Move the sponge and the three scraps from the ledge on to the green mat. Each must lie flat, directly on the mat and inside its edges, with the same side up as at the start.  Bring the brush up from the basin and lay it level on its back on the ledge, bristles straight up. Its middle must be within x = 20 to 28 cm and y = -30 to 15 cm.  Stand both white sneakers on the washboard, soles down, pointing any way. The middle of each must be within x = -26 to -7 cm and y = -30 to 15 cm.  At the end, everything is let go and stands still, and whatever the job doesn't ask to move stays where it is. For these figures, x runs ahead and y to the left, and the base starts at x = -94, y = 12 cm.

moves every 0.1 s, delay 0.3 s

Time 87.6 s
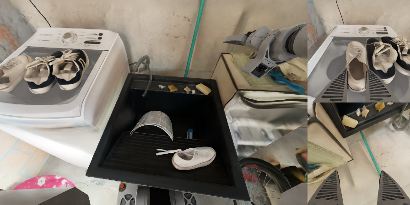C550 R588565373508550586412463529119e632561243 L348578341507556583600499492050e386541201 E500551

L498465481
L497465481
L498482488
L498498496
L498502499
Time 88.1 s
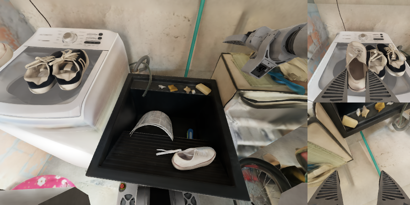C550 R588565373508550586412463529119e632561243 L348561332507556583600500492050e387535197 E500551

L498501499
L498501499
L498501499
hold
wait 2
L508498502501502502490e501502498
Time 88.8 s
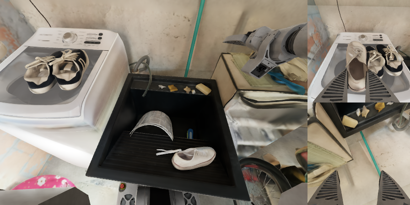C550 R588565373508550586412463529119e632561243 L348558330507556582600500492050e387533196 E500551

L531492507504510504490e503505494
L563484511508520507490e506509490
L594478508512528509490e509512485
L617477499514533510490e512514482
L628480486515536510490e513515481
L628483473514535509490e513515483
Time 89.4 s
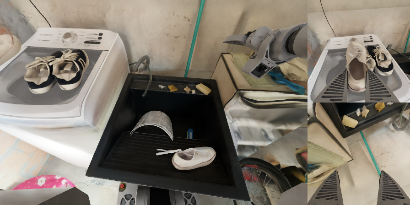C550 R588565373508550586412463529119e632561243 L364555333518552583596508474050e388535194 E500551

L614487465513532507490e512514485
L590491466510525505490e510511489
L556494476507516503490e507507493
L524496489503507501490e503503497
L507497497
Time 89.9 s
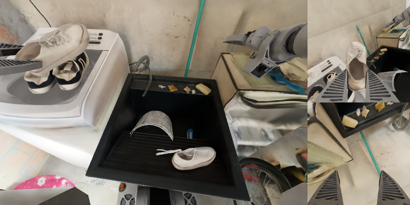C550 R588565373508550586412463529119e632561243 L427547323560540570561534428050e394541186 E500551

L503497499
L503497499
L503497499
L503497499
L501498500
hold
